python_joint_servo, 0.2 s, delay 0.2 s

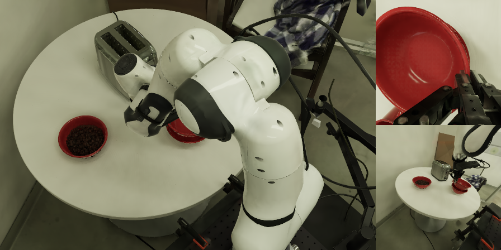R joints 8 16 -13 -136 -22 145 34, 476 -84 124, -11 -25 -96, 32 91 -27, 8. Camera -110 361 1295, 39 -35 -85, -68 -73 -1
arm.servo_j([0.135, 0.282, -0.226, -2.371, -0.387, 2.531, 0.594])
arm.gripper.move(0.008)

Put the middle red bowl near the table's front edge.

arm.servo_j([0.168, 0.260, -0.260, -2.368, -0.449, 2.482, 0.653])
arm.gripper.move(0.000)
